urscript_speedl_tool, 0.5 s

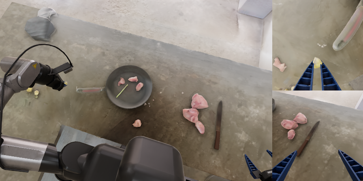R 544 772 -66, -15 60 78, 98 1 19, 101. L -391 826 290, 16 98 13, 62 0 -79, 14. Camera 931, 0 96 29, 100 0 0

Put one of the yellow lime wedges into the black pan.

speedl(in_tool([0.000, 0.000, 0.000, 0.00, 0.00, 0.00]), a=5) # right
rq_move(2) # right
speedl(in_tool([0.220, 0.168, 0.046, -0.08, 0.02, 0.37]), a=5) # left
rq_move(234) # left
